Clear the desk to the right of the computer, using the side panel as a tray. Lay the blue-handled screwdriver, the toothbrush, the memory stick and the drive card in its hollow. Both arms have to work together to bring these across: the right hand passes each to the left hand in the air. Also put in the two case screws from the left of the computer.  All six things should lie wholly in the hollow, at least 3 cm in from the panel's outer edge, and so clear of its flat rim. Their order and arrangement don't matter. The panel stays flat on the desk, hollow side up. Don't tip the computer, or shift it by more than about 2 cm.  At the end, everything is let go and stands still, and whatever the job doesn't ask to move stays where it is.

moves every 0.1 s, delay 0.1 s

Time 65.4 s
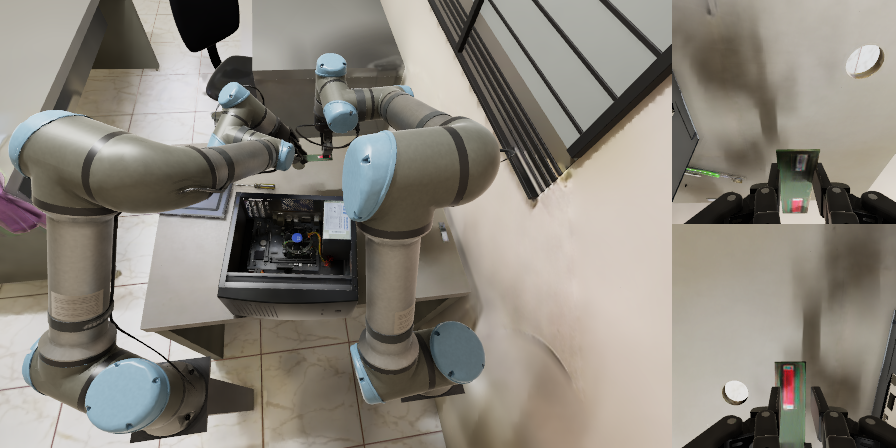C560 R501702432500600500514500401028 L483709432556582508487499599029

L414526518500503504490
L398529516499504504490
L387531510499505503490
L379531502498505502490
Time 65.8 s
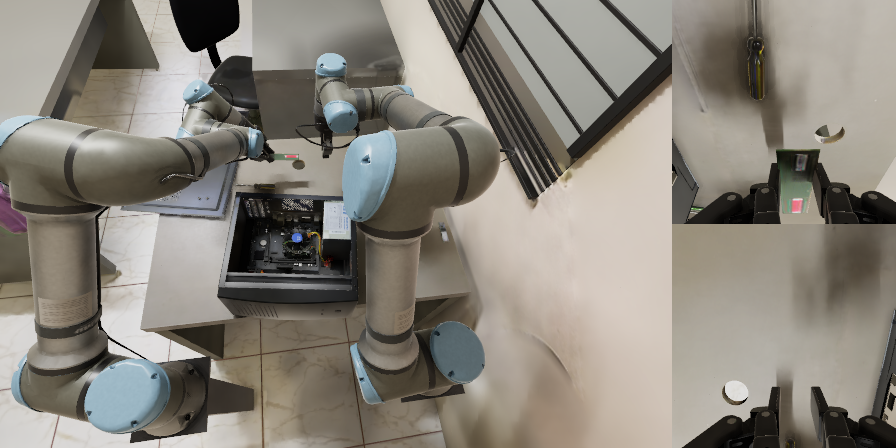C560 R501702432500600500514500401028 L450718438552585506491499600029

L378530494499505500490
L379528486498505499490
L386526479499505498490
L396523474499504497490
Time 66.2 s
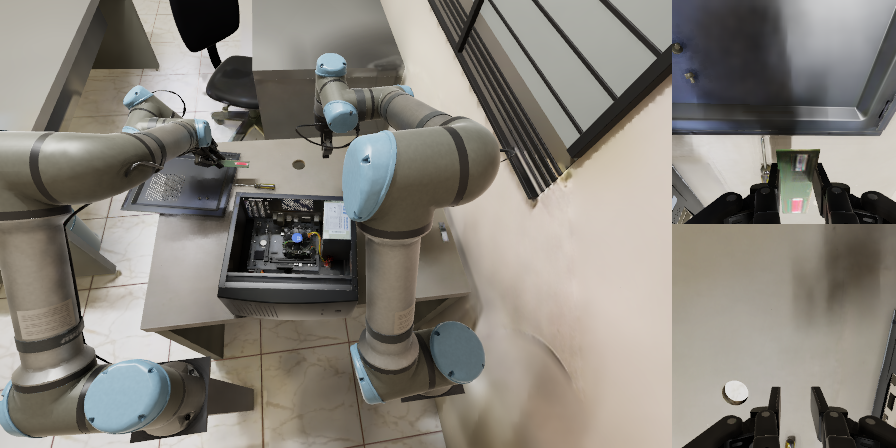C560 R501702432500600500514500401028 L400728433553585501499500600029

L410520471500503496490
L426516472500503496490
L445513476500502497490
L467509485
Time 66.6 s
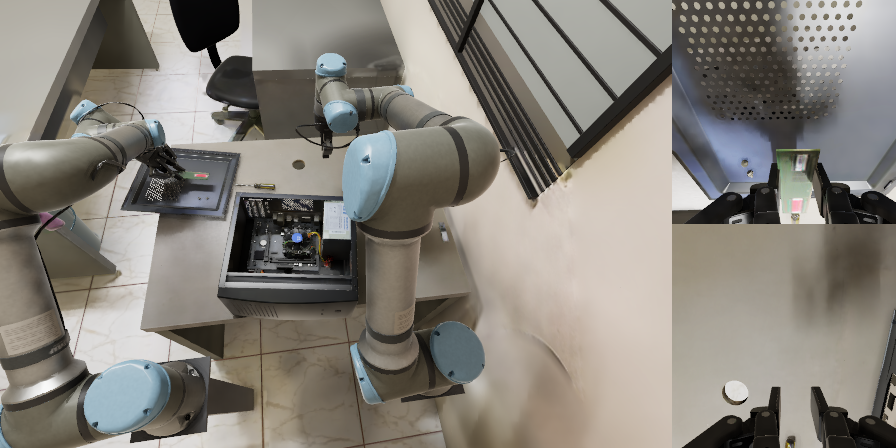C560 R501702432500600500514500401028 L374733424556583499502499600029

L486506492
L497503498
L500503498
L500503498
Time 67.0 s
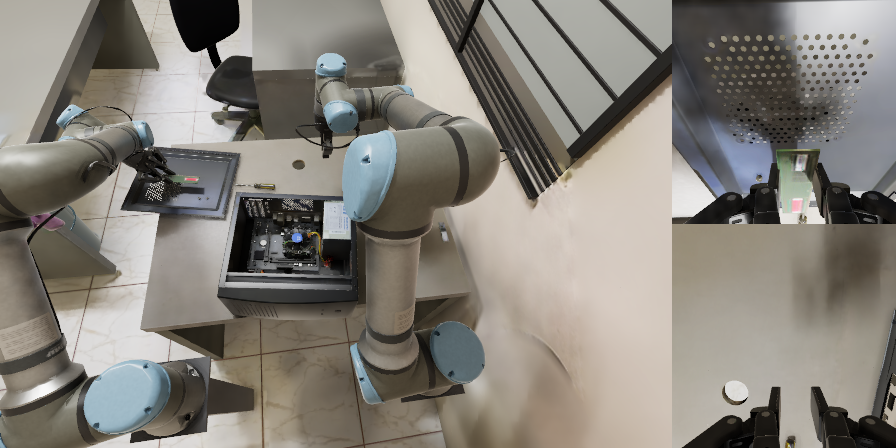C560 R501702432500600500514500401028 L368735422557582499503499600029

L500503498
L499503499
L499502499
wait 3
R508503501500503500500
R531511502500510501500
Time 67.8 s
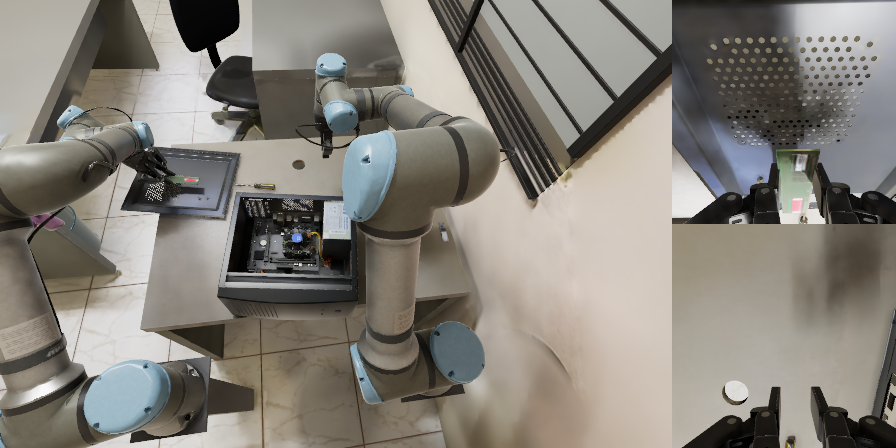C560 R501702432500600500514500401028 L368735421557582499503500600029

R565523502501521502500
R595533497501531503500
R615539488502539503500
R623541474502543503500
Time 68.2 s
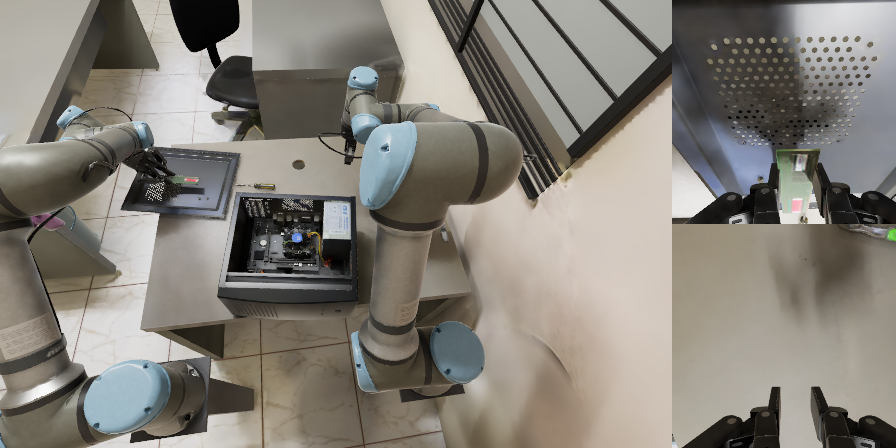C560 R526711432498600502485501401028 L368735421557582499503500600029

R622541460502545503500
R612537448502545503500
R596532442503542503500
R576525443503536503500
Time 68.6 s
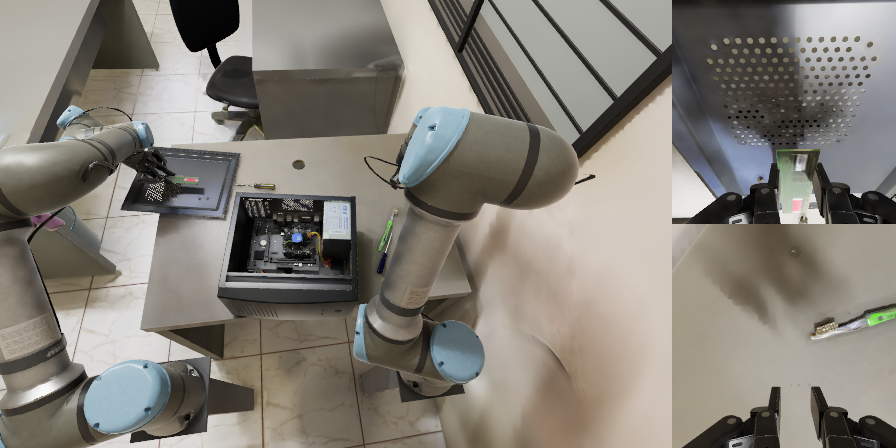C560 R570725418496600506434502425028 L368735421557582499503500600029

R554518453502528502500
R532511469501518501500
R513505486500508500500
R504501496
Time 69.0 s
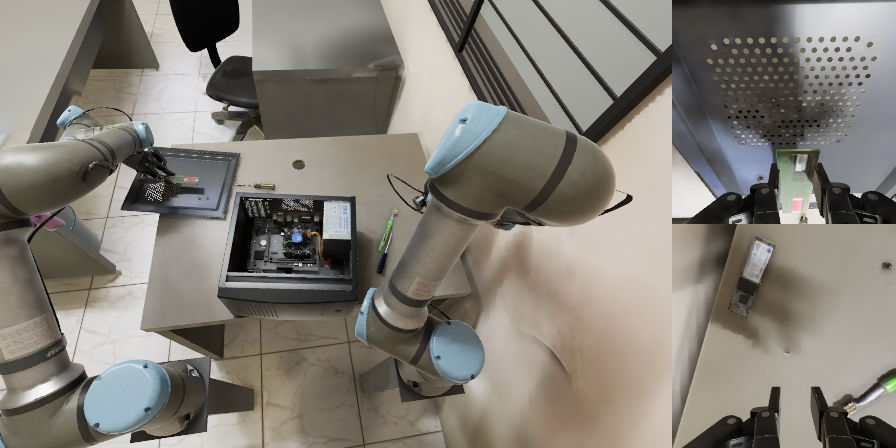C560 R589732402497599510413502451028 L368735421557582499503500600029

hold
hold
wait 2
R517504488501507501500
R551512459502523502500
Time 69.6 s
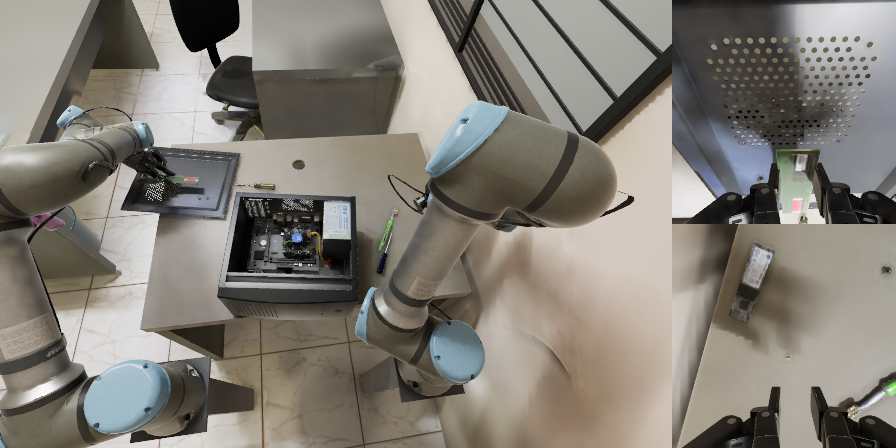C560 R590732402497599510412502452028 L368735421557582499503500600029

R575517431503537503500
R563514433502534502500
R530506464502518501500
R507502491501505500500
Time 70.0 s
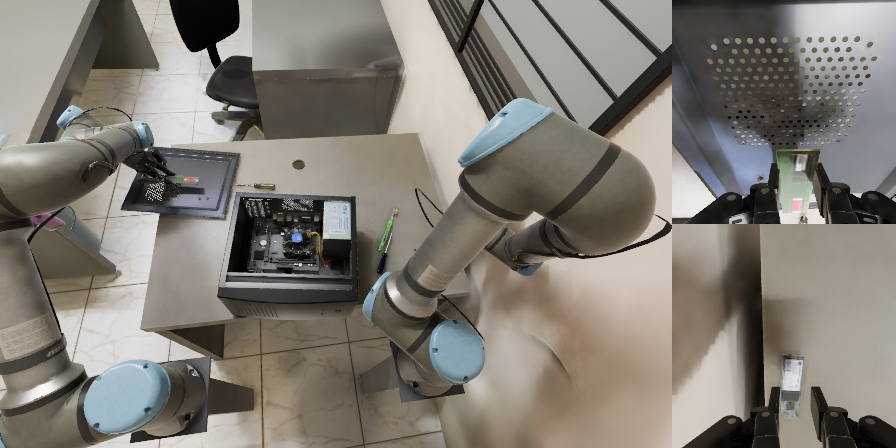C560 R612737381499599514401500488028 L368735421557582499503500600029

hold
hold
hold
R498507499
R497512498
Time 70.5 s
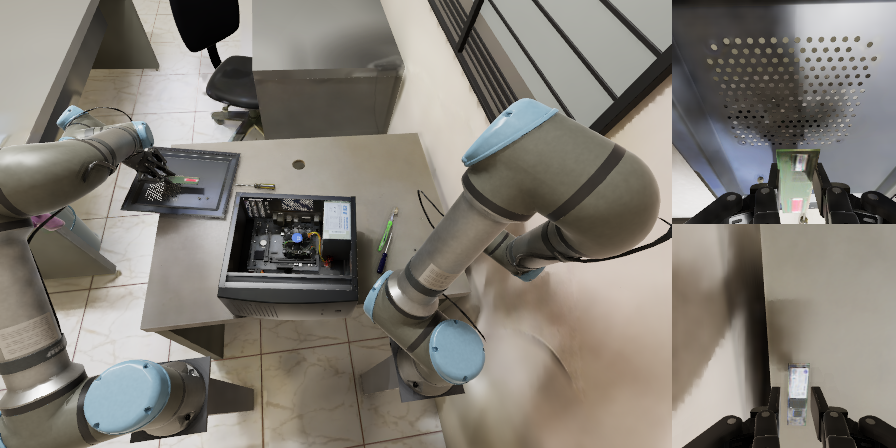C560 R612737381499599514401500489028 L368735421557582499503500600029

R497511498
R498511499500501500500
R498513499
R498512499
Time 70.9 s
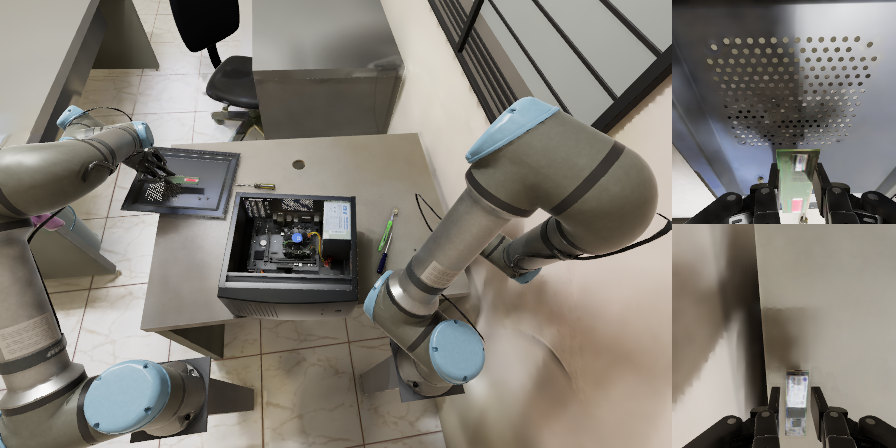C560 R611742381499599514401501490028 L368735421557582499503500600029

R498509499
R499507500
R499507500
R499505499
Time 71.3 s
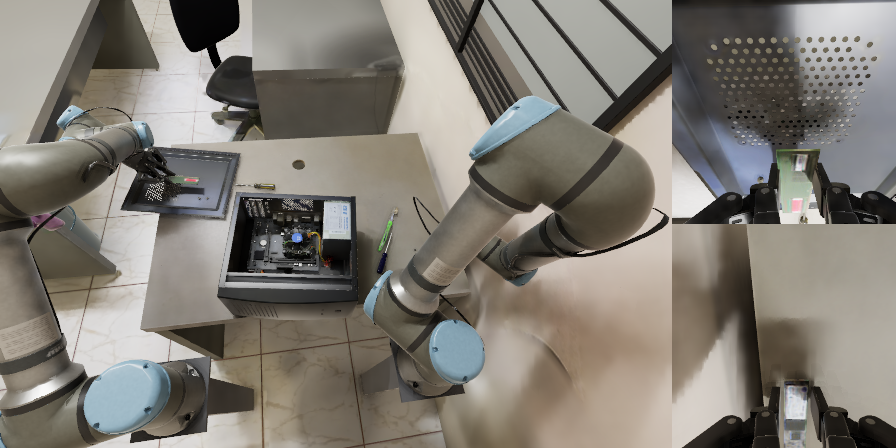C560 R611744380499599514401500489028 L368735421557582499503500600029

R500503500
R500502499
L500506500
L500511500
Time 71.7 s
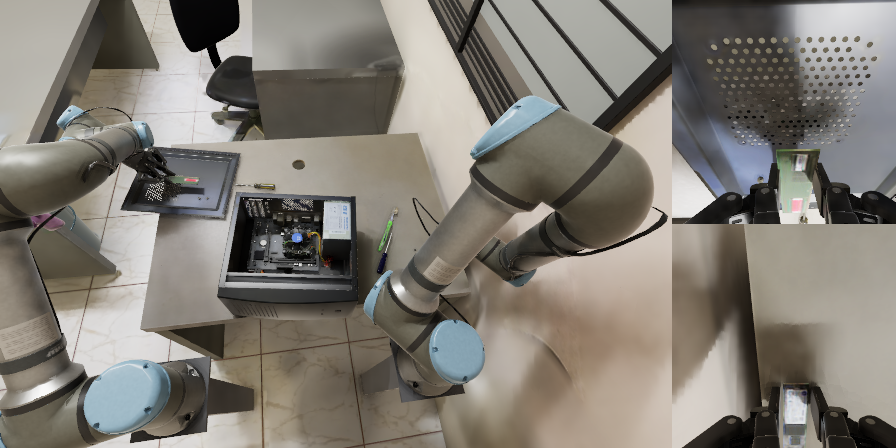C560 R611745380499599514401500490028 L368735421557582499503500600029

L500515500
L501514500
L501509499
R500501500499500501472 L501508499
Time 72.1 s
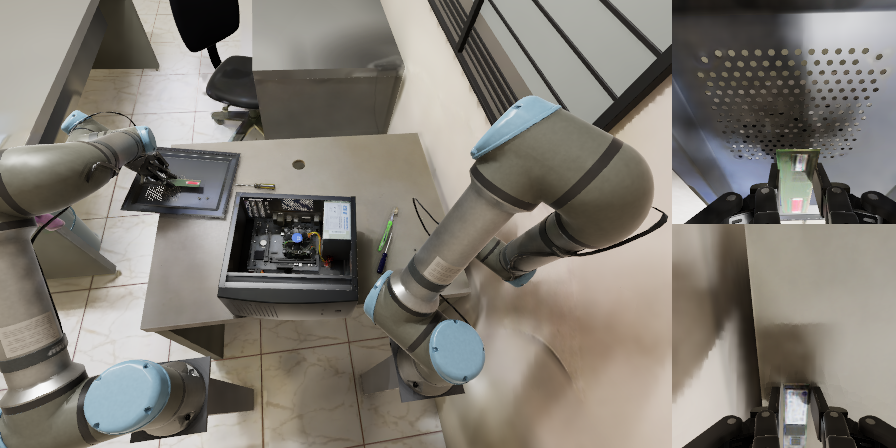C560 R611745380499599514401500489028 L368740422557582499503500600029

R500500500499501501472 L500508500
R500500501500501500473 L500507500500501500514
R500500500500501500480 L500504500500501500511
R500500500500500500480 L500502500500500500511
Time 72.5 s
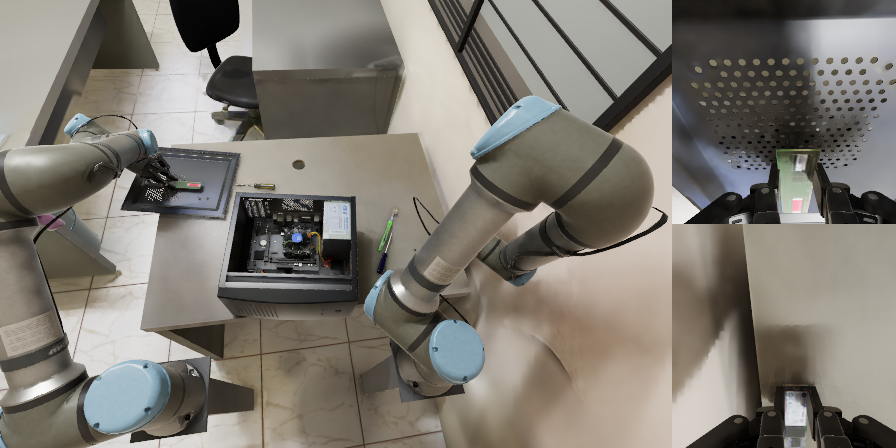C560 R611745380499599514400500490020 L368742421557582498503500600032

R499500500500500500480 L501501500500500500506
R500496500 L501495500
R500492500 L501490500
R500486500 L501485500
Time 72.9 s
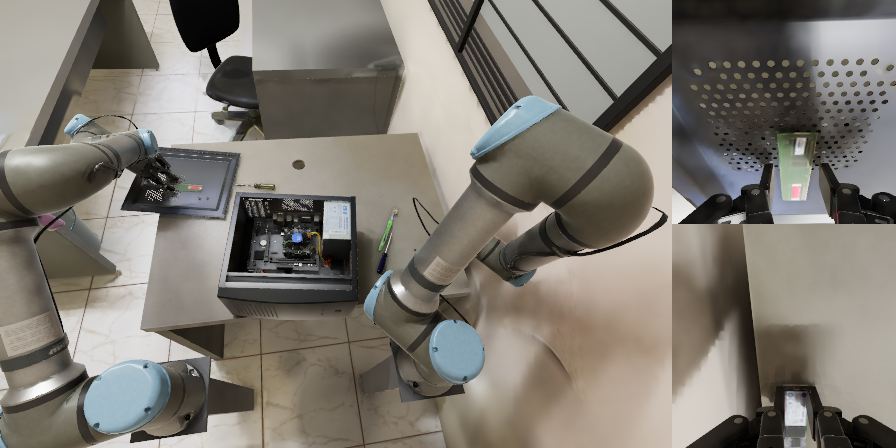C560 R611744380499599514400500490020 L368742421557582498503500600041

R500484501 L500482501
R500487501 L500485501
R501487501 L500486501
R501485501 L500485501
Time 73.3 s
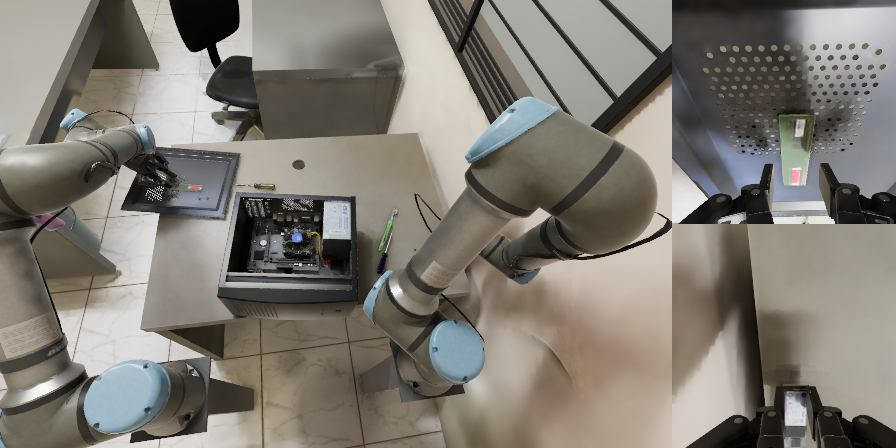C560 R611740380499599514400500490020 L368737421557582498503500600041

R501486501 L500485501
R501493501 L500491501
R500498501 L500496501
L500497501
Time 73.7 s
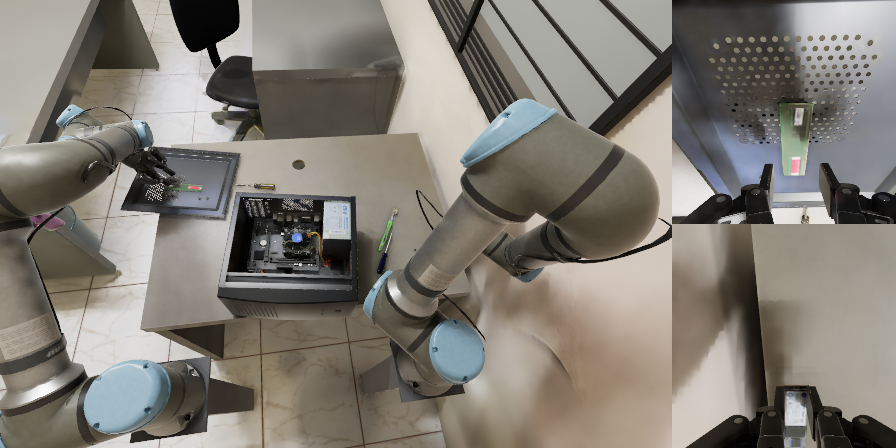C560 R611737380499599514400500490020 L368734421557582498503500600041

L500497501
L500497501
hold
hold
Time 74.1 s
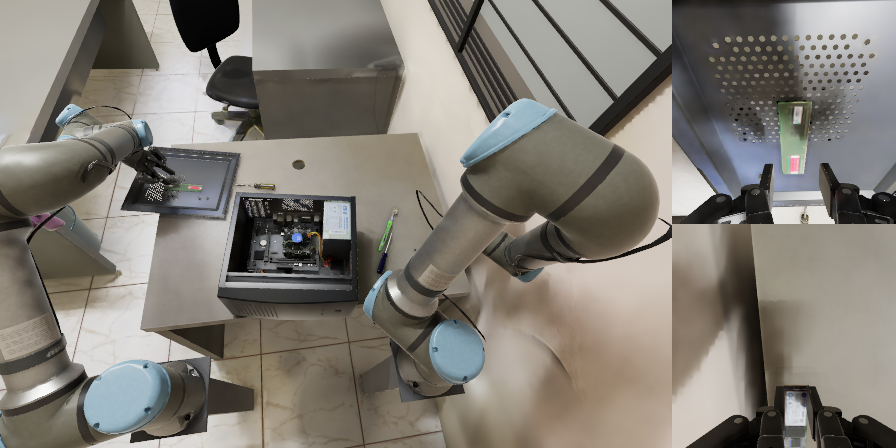C560 R611736380499599514400500490020 L368734421557582498503500600041

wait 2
L505499502
L519497509500499501500
L540495517499498502500
L562492524499497503500
L581488527499497503500
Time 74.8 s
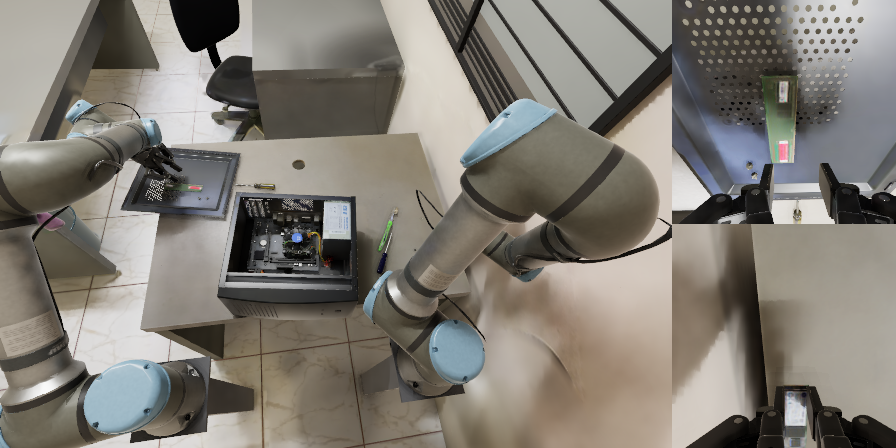C560 R611736380499599514400500490020 L377732426556583499502500600041

L596484528500496504500
L609482524500496503500
L618479519501495502500
L624477511501495500500
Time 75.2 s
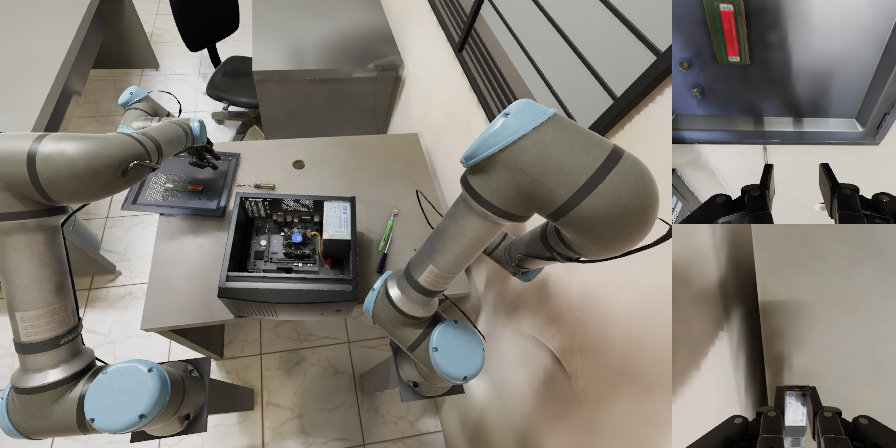C560 R611736380499599514400500490020 L418725437552585502496500600041

L624475502501494499500
L621475493500495498500
L613476486500495497500
L600478482500496497500
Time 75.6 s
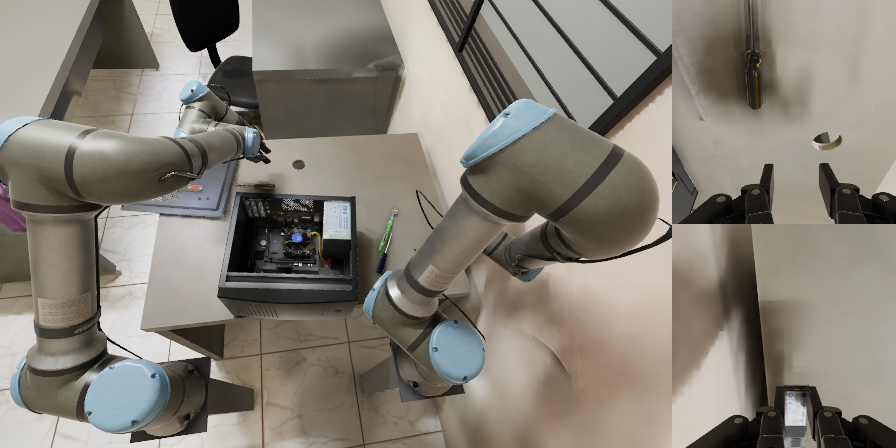C560 R611736380499599514400500490020 L458717437553584506490499599041

L582481480500497497500
L562485483499498497500
L538491488
L516496494
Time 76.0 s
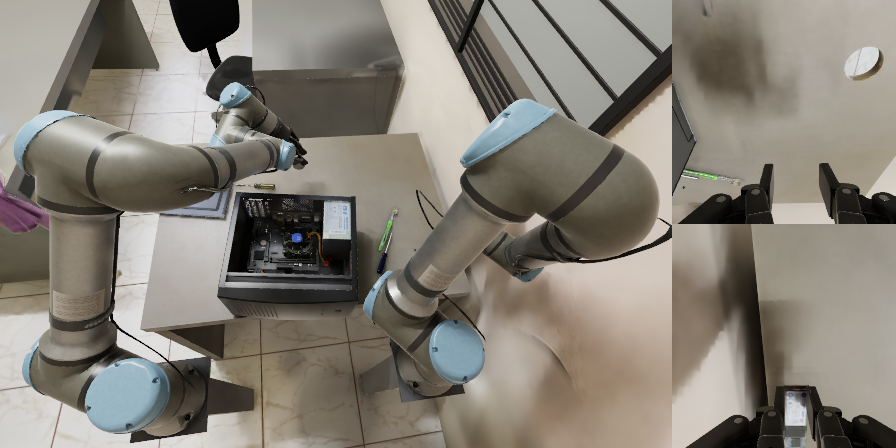C560 R611736380499599514400500490020 L487710432556582508486500599041

L504499498
L500501499
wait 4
R496499506500497500490
R484497523499488500490
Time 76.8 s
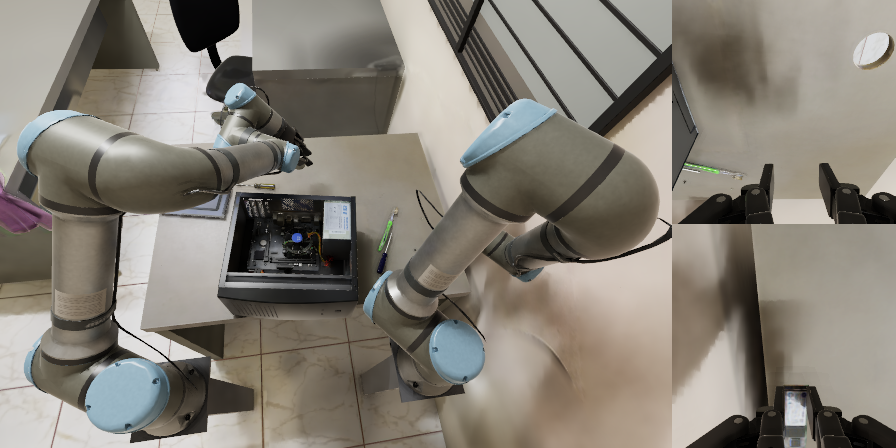C560 R611736381499599514401500490020 L489709430557582508486500599041

R466494546499476500490
R445492564499467500490
R426489571500462500490
R413486569499460500490
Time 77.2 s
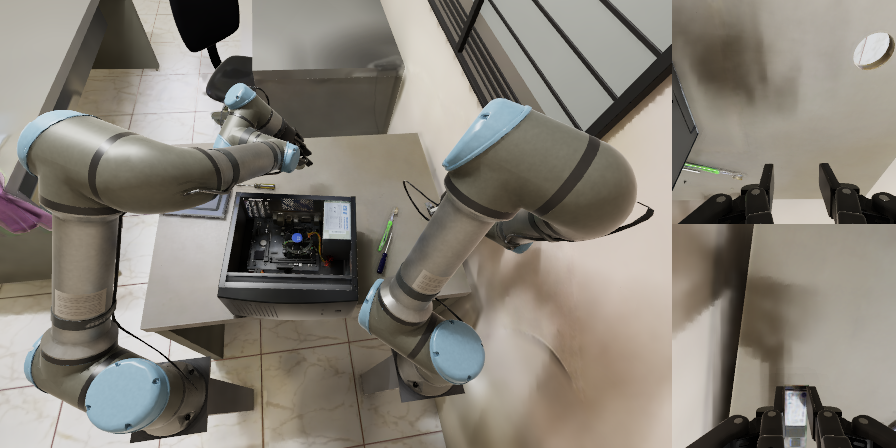C560 R593733401494599512411501455020 L489709430557582508486500599041

R410486559499462500490
R420488544499469500490
R445493525500480501490
R475497510500491501490
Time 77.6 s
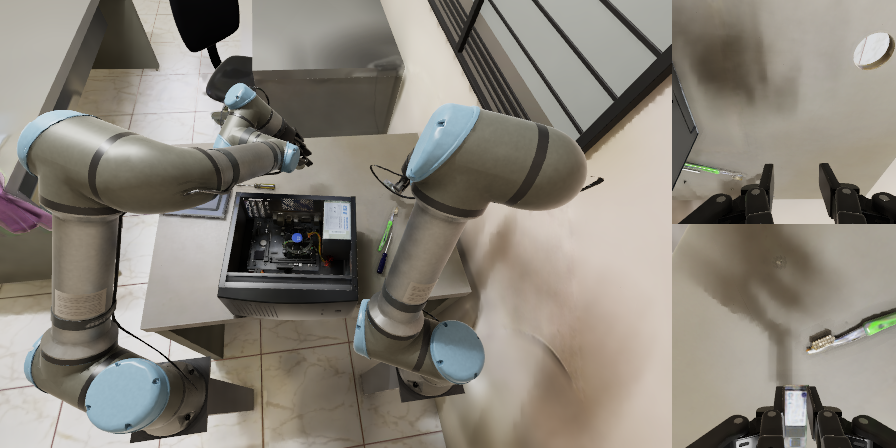C560 R564728419490599508437500423020 L489709430557582508486500599041

R494501502
R499502500
R499502500
hold
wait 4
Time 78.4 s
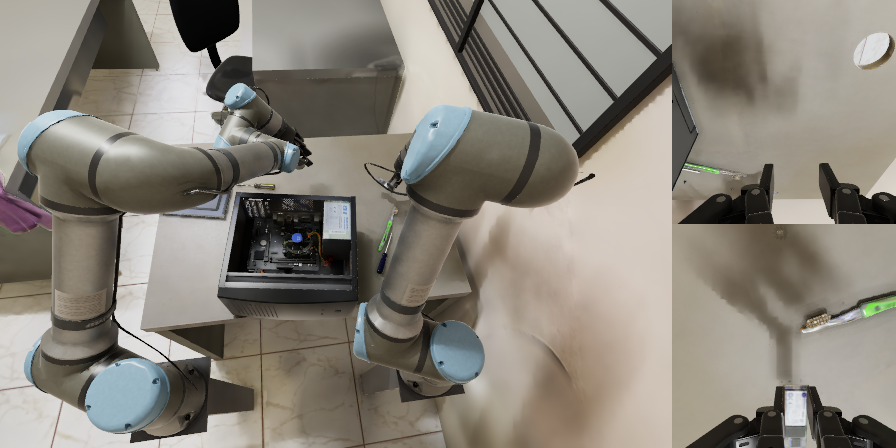C560 R562728419489599508438500421020 L489709430557582508486500599041

hold
R489497506500495500490
R458490520500481500490
R415481534500465500490
R379473538500453500490
R364469528500450500490
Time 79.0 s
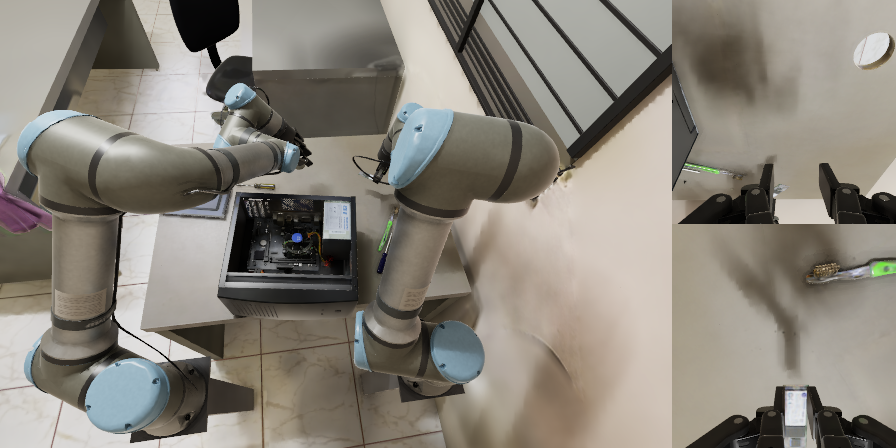C560 R542723428488599505463500407020 L489709430557582508486500599041

R374470514500455501490
R412479503500469501490
R460490499500486500490
R490498498500496500490
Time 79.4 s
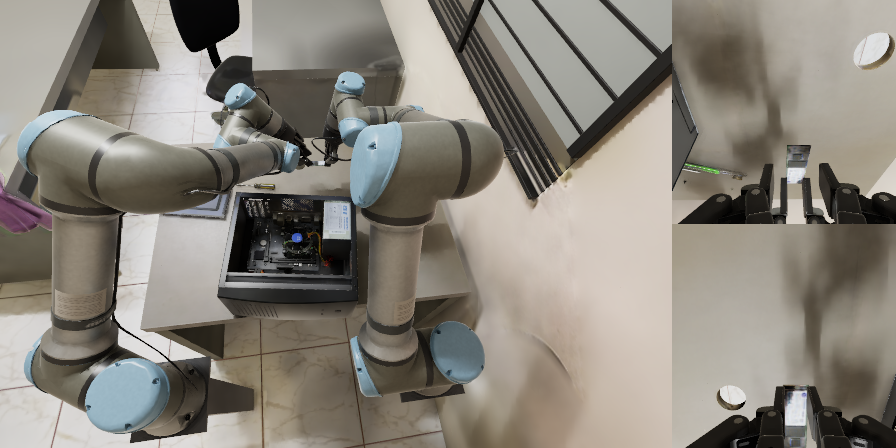C560 R502713433486599498512500401020 L489709430557582508486500599041

hold
hold
hold
hold
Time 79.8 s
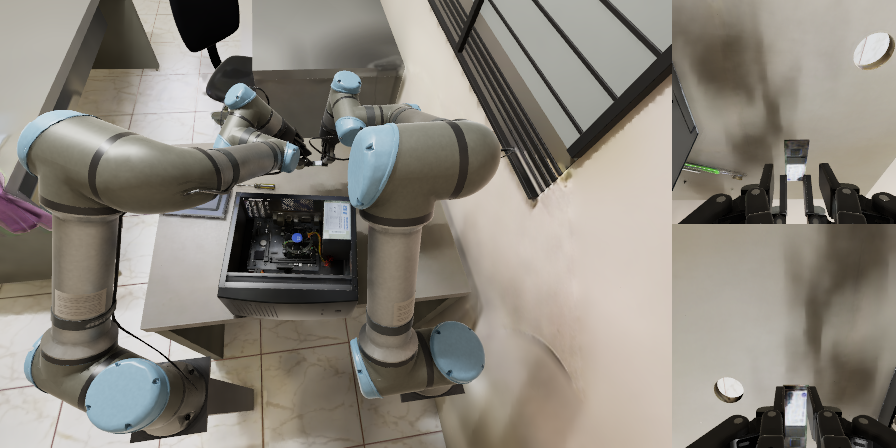C560 R500713432486599498514500401020 L489709430557582508486500599041

R502494500
R503488501
R503489501
R501488501
R500486500
R500487500
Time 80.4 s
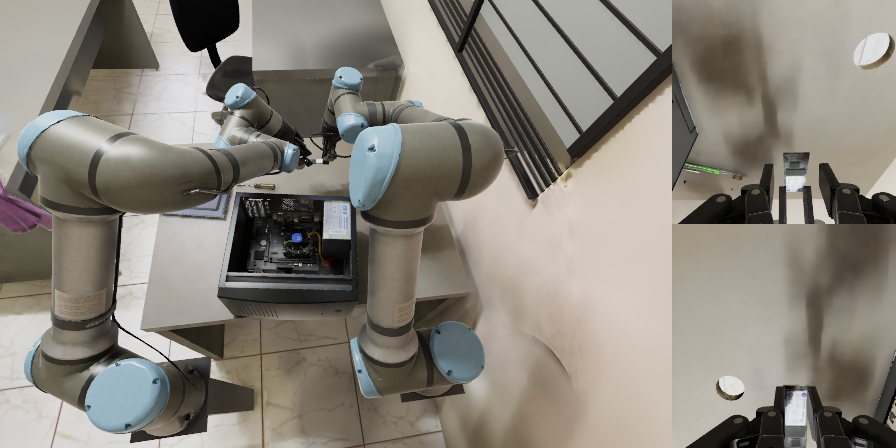C560 R501709432486599498514500401020 L489709430557582508486500599041

R500493501
hold
hold
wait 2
L500500500500500500460
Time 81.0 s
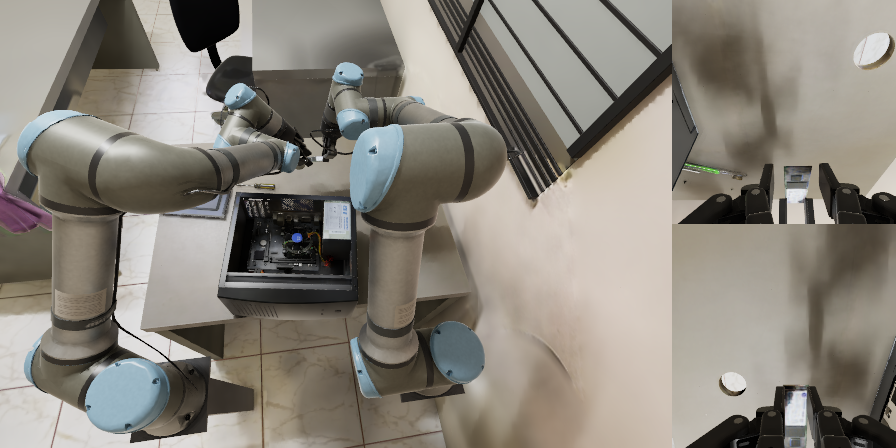C560 R501707432486599498514500401020 L489709430557582508486500599041

L500500500501500500460
L500500500501500500461
L500500500500500500477
L500499500500500500480
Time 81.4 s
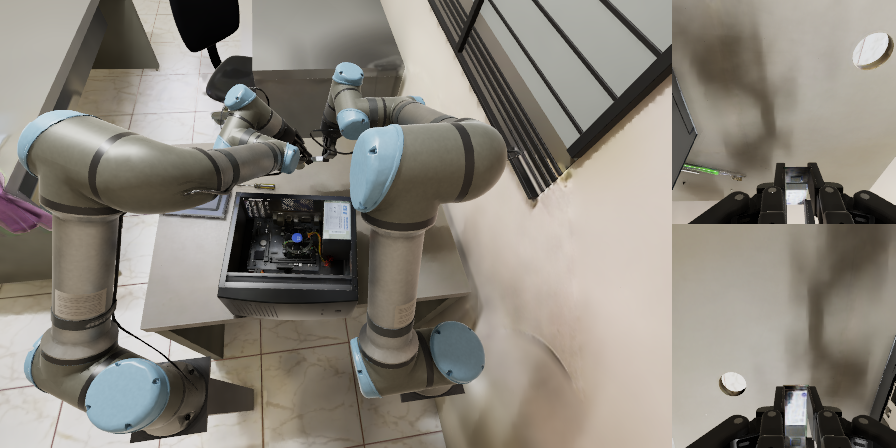C560 R501707432486599498514500401020 L489710430556582508486500599021

L500499500500500500480
L500499500500500500480
hold
hold
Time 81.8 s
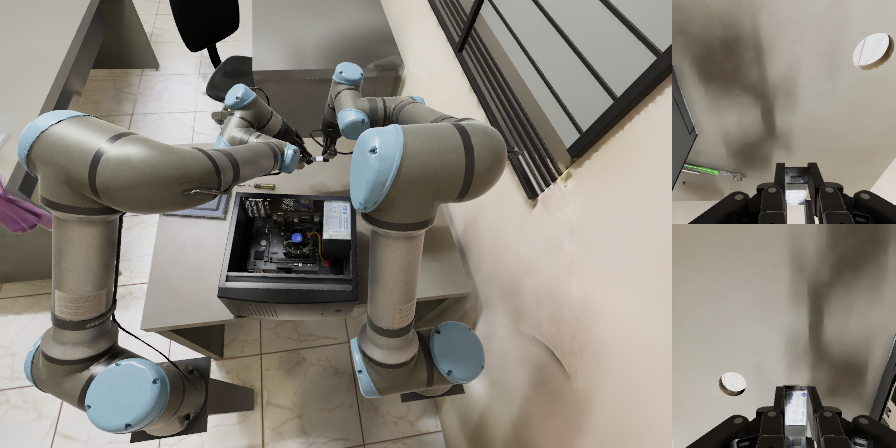C560 R501707432486599498514500401020 L489710430556582508486500599021

hold
hold
R500500500500500500514
R500500500500500500513
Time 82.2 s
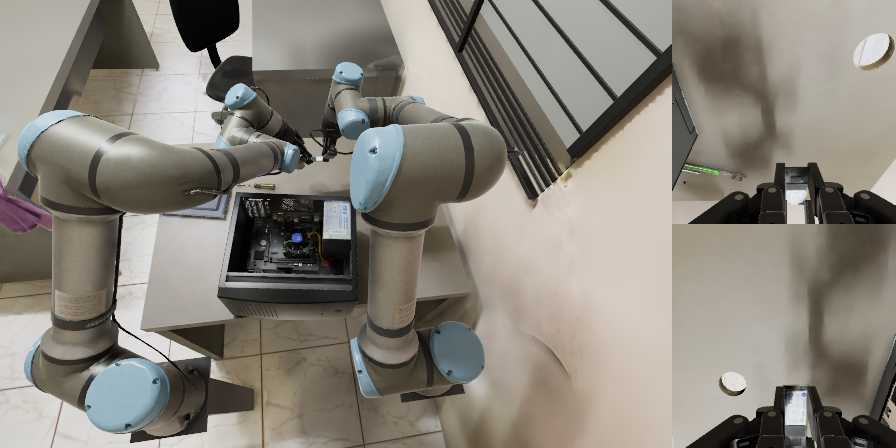C560 R501707432486599498514500401020 L489710430556582508486500599021

R500500500500500500513
R500500500500500500508
R500494500
R500488500
